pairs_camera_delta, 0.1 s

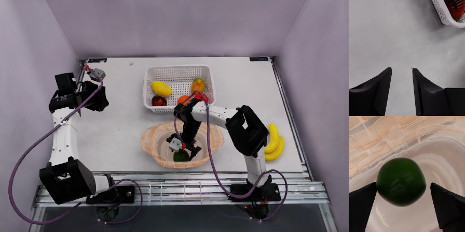R 31 171 947, -37 90 23, -87 -42 26, 83. L -299 -63 904, 33 -27 90, 91 34 -23, 35. Camera 959, -2 -50 -86

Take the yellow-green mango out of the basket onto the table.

R: position x=-1 y=-12 z=-19 rotation rx=-0.4 ry=+0.1 rz=-0.1 grip=+1 | L: position x=+0 y=+0 z=+0 grip=-1
